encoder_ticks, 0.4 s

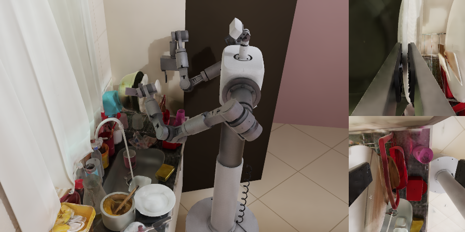R joints 151 -104 -55 -109 -70 140 19, 401 -430 342, -1 0 -100, -100 2 1, 94. L joints -135 -110 149 -63 -45 44 27, 588 -232 354, 22 -84 -49, -97 -17 -15, 4. Camera 116 1552 1426, 12 -82 -56, -99 -14 0
3765,865,1424,805,1253,3644,2270,94,507,793,3742,1327,1540,2546,2351,4

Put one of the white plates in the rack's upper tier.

3765,865,1424,805,1253,3644,2270,94,504,783,3714,1384,1474,2537,2401,0
